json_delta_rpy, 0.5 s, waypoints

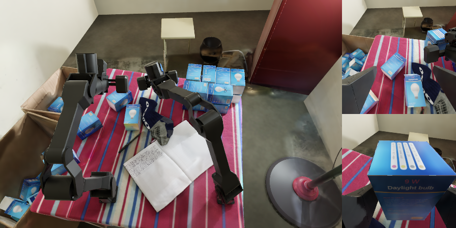R 528 57 127, 84 15 -52, 21 -98 5, 65. L 356 223 277, 76 -3 -65, -3 -100 0, 86. Camera -195 -42 857, 57 3 -82, 1 -100 -3

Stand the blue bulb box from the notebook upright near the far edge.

{"right": {"position": {"x": 63.7, "y": 22.9, "z": -42.0}, "rotation": {"roll": 5.4, "pitch": -8.7, "yaw": -2.6}, "grip": 0.72}, "left": {"position": {"x": 0.0, "y": 0.5, "z": -0.2}, "rotation": {"roll": -0.1, "pitch": 0.0, "yaw": 0.1}}}
